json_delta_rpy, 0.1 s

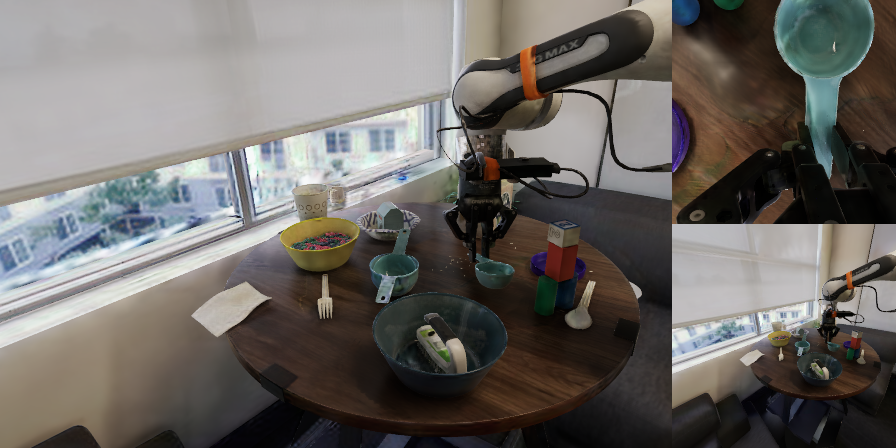R 623 -39 49, -17 23 -96, 68 73 6, 20. Camera 292 604 423, 69 -61 -39, -69 -72 -9

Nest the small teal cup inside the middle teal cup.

{"arm": {"position": {"x": -0.1, "y": 0.3, "z": 1.7}, "grip": 0.00}}
